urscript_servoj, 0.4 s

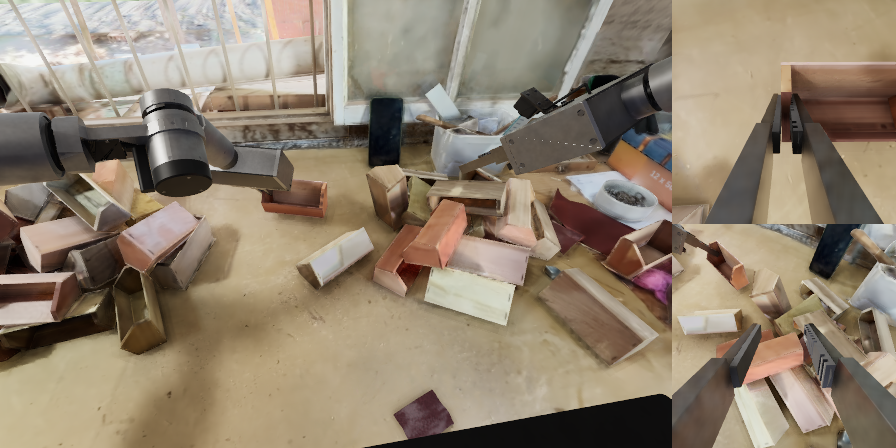R joints 41 39 -4 -111 99 70 37, 498 -260 205, 61 33 -72, 48 -88 0, 36. L joints -24 88 17 -80 -82 60 -65, 673 57 63, 58 -20 -79, -32 -95 1, 6. Torso joints 648. Base. Head -9 43. Camera 143 -7 446, 73 -10 -68, -15 -99 -1
servoj([0.7175, 0.6850, -0.0632, -1.9425, 1.7310, 1.2232, 0.6454]) # right
rq_move(156) # right
servoj([-0.4110, 1.5319, 0.2895, -1.3889, -1.4374, 1.0405, -1.1354]) # left
rq_move(238) # left
set_torso([0.648])
set_base([0.000, 0.000, 0.0000])
set_head([-0.1508, 0.7481])

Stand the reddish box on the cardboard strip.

rq_move(161) # right
servoj([-0.4276, 1.5503, 0.3186, -1.4108, -1.3555, 1.1925, -1.4502]) # left
rq_move(255) # left
set_base([0.000, 0.000, -0.0006])
